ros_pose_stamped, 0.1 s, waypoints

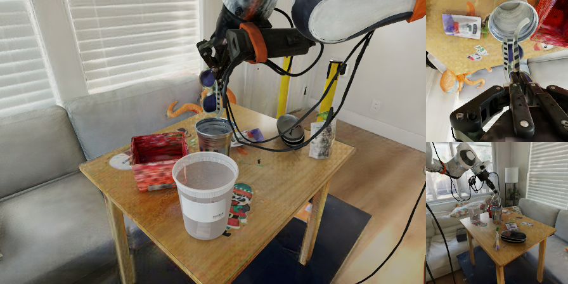R 653 101 255, 49 -27 -83, 49 87 1, 8. Camera 328 590 435, 49 -70 -52, -82 -57 0
pose: {position: {x: 0.6533, y: 0.1013, z: 0.2551}, orientation: {x: 0.244, y: 0.924, z: -0.072, w: 0.287}}
gripper: {position: 0.0078}

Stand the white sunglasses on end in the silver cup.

pose: {position: {x: 0.6502, y: 0.1012, z: 0.2506}, orientation: {x: 0.199, y: 0.918, z: -0.063, w: 0.337}}
gripper: {position: 0.0000}
